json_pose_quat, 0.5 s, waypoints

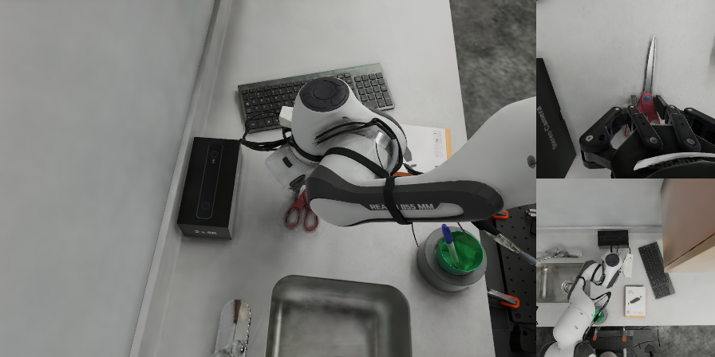R 607 -70 13, 0 -1 -100, -99 10 0, 33. Camera 648 303 809, 5 -45 -89, -100 -9 -1
{"arm": {"position": [0.607, -0.070, 0.013], "rotation": [0.003, 0.670, -0.743, 0.001], "gripper": 0.033}}

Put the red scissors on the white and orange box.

{"arm": {"position": [0.606, -0.070, 0.039], "gripper": 0.000}}
